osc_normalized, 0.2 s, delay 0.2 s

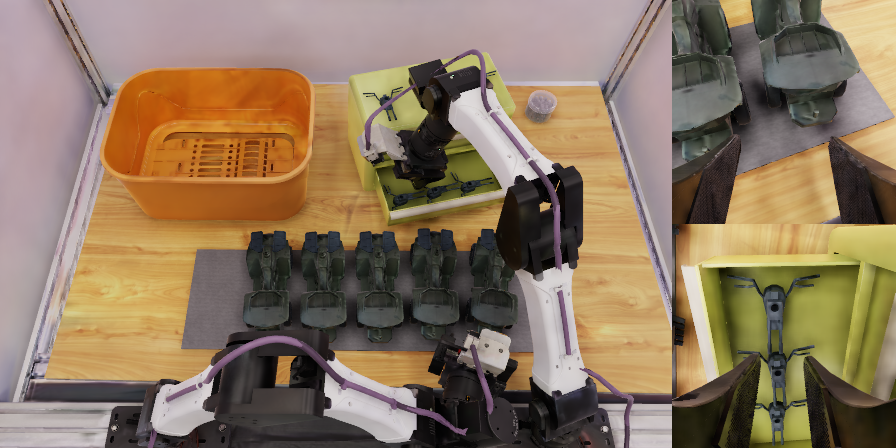R 437 -111 105, -1 38 -92, 97 22 7, 30. L 122 -189 69, 91 -35 -22, -36 -93 -1, 64. Camera -183 21 969, 51 2 -86, 1 -100 -1

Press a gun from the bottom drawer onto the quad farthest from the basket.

[0.000, 0.000, 0.000, 0.000, 0.000, 0.000, 0.30, 0.000, 0.000, 0.000, 0.000, 0.000, 0.000, -0.52]
